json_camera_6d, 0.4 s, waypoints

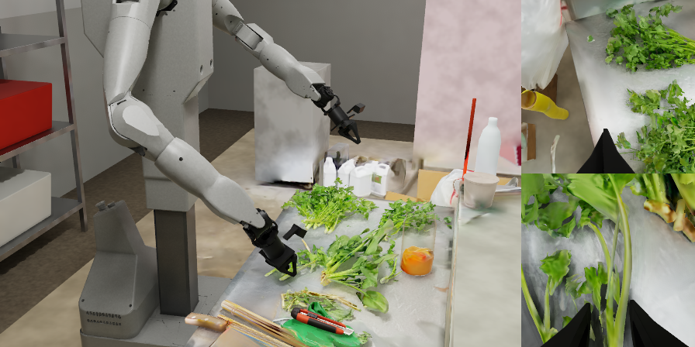R 84 284 1774, 46 70 55, 52 29 -80, 31. L 358 -121 2253, 60 79 -12, -55 30 -78, 0. Base. Head -17 66. Camera 893, 0 -94 -34
{"right": {"position": [0.084, 0.284, 1.774], "rotation": [0.721, -0.653, 0.232, 0.522, 0.291, -0.801], "gripper": 0.031}, "left": {"position": [0.358, -0.121, 2.253], "rotation": [0.583, -0.534, -0.613, -0.550, 0.296, -0.781], "gripper": 0.000}, "base": [0.000, 0.000, 0.000], "head": [-0.295, 1.153]}

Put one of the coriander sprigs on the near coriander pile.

{"right": {"position": [0.089, 0.282, 1.776], "rotation": [0.720, -0.653, 0.233, 0.523, 0.290, -0.801], "gripper": 0.019}, "left": {"position": [0.358, -0.121, 2.253], "rotation": [0.581, -0.534, -0.614, -0.552, 0.295, -0.780], "gripper": 0.000}, "base": [0.000, 0.000, 0.000], "head": [-0.294, 1.154]}
